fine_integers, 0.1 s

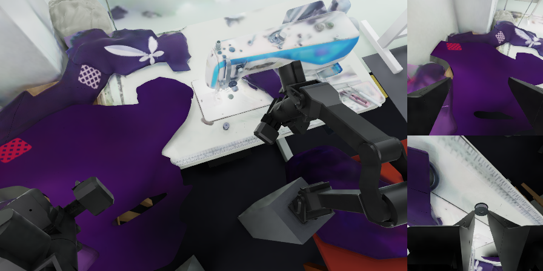R 274 -320 65, 32 3 -95, -32 94 -8, 17. L 351 229 277, 77 -1 -63, -1 -100 0, 86. Camera 135 42 755, 29 -23 -93, -62 -79 0
27368,-32015,6523,-4742,27742,-385,1728,35129,22865,27746,28308,-109,13419,8550

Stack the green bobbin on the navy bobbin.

29772,-26480,6736,-5175,27259,-159,1319,35131,22864,27759,28301,-138,13422,8550
